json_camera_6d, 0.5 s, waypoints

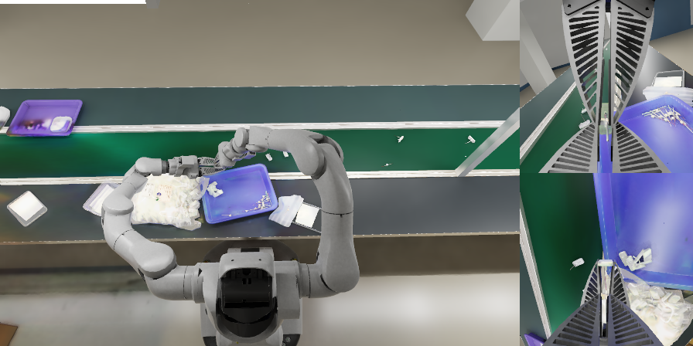R -190 -40 1346, -46 24 85, 12 97 -21, 7. L -171 -30 1394, 92 -2 40, 13 96 -25, 17. Camera 1326, 1 -53 -85
{"right": {"position": [-0.190, -0.040, 1.346], "rotation": [0.878, -0.007, 0.479, 0.122, 0.970, -0.211], "gripper": 0.007}, "left": {"position": [-0.171, -0.030, 1.394], "rotation": [0.380, -0.279, -0.882, 0.130, 0.960, -0.248], "gripper": 0.017}}

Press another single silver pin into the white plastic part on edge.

{"right": {"position": [-0.153, -0.041, 1.366], "rotation": [0.878, -0.003, 0.479, 0.120, 0.969, -0.215], "gripper": 0.000}, "left": {"position": [-0.170, -0.030, 1.394], "rotation": [0.380, -0.280, -0.881, 0.130, 0.960, -0.248], "gripper": 0.000}}
